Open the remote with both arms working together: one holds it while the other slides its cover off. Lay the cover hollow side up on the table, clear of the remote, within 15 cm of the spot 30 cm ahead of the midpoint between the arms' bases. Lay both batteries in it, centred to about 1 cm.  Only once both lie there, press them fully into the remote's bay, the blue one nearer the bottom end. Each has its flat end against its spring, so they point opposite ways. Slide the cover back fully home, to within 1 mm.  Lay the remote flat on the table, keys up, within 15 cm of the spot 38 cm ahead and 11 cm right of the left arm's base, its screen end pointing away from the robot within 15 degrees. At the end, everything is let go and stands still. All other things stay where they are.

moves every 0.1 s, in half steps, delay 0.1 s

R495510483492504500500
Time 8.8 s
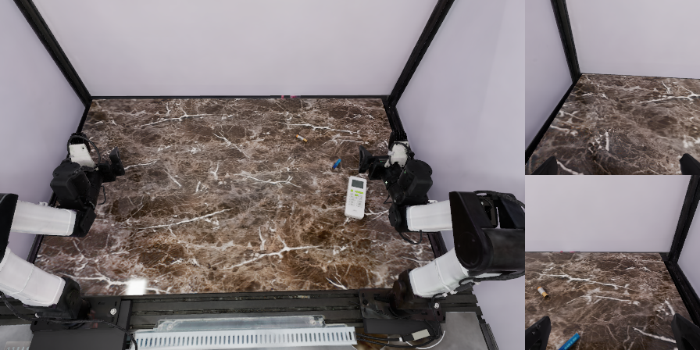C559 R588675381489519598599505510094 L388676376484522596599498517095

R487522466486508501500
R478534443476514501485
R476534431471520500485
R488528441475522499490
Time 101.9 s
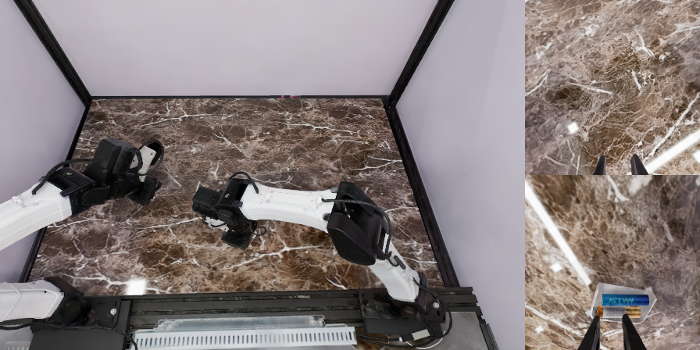C559 R493701323507600507544491589016 L435675350526582551589500454020

R493500514515564503500
R493500514515564505500
R493500514515564505500
R493502514515562505500
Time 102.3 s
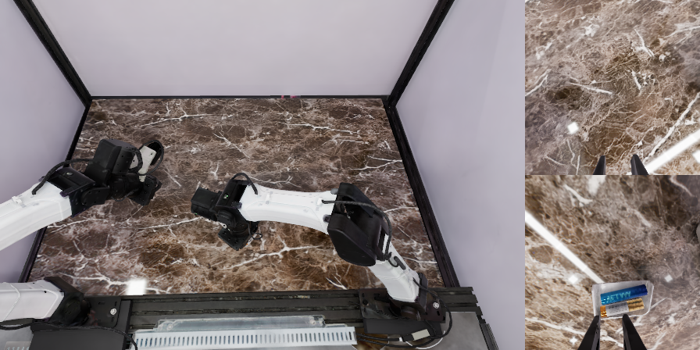C559 R493701322508599508567489573016 L435675350526582551589500454020

R493502514515562505500
R493502516515562505500
R493500516515562505500
R493500516517562505500
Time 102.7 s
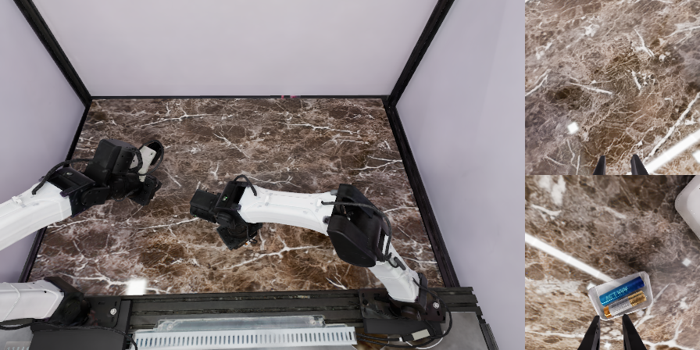C559 R493700321508599509585488551016 L435675350526582551589500454020

R493502516517562505500
R494504513517562505500
R495504515517562505500
R497506515517562505500
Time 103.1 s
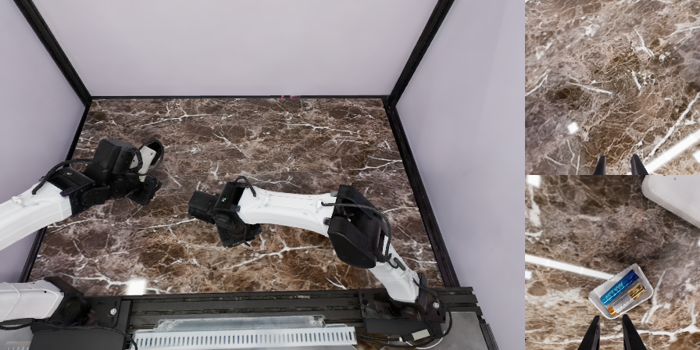C559 R493700321508599511596489525016 L435675350526582551589500454020

R495504517517562505500
R497506515517562505500
R497506515517562505500
R497508515517562505500
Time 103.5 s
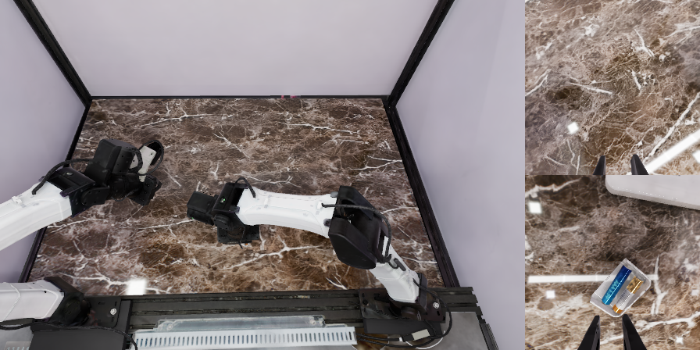C559 R492699320508599513600492497016 L435675350526582551589500454020

R499510515517562505500
R497510517517562505500
R499512516517562503500
R499512516517556503500
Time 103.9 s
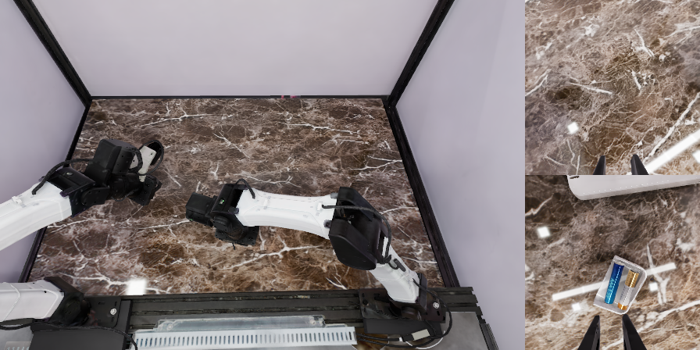C559 R492698320508599515595497470016 L435675350526582551589500454020

R501514514516550501500
R503520514514536497500
R503522514511522494500
R503522514509512492500
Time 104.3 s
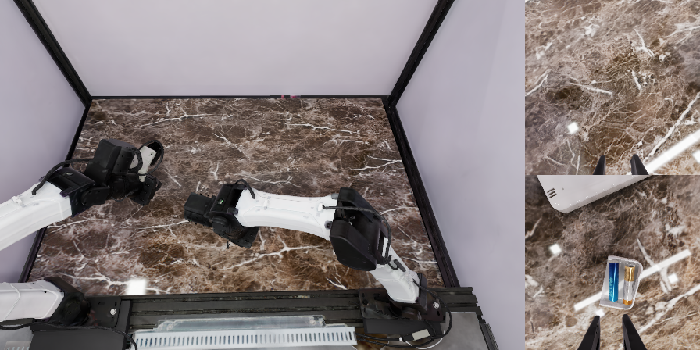C559 R491697320508598517588501452016 L435675350526582551589500454020

R503522514509506492500
R503524514509504492500
R503524514509502492500
R502522512507502493500
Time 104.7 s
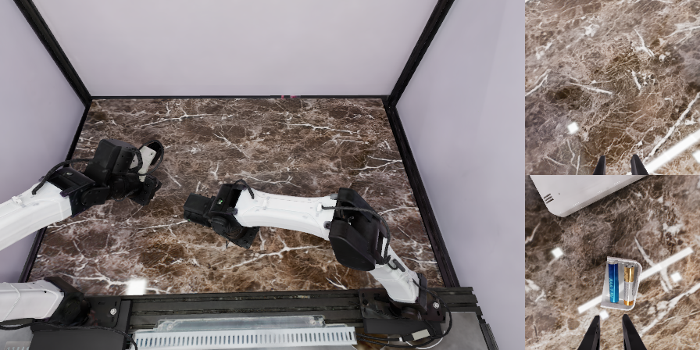C559 R491698321509598518586501450016 L435675350526582551589500454020

R500512508505500495500
R497502505
R498494502
R500496500
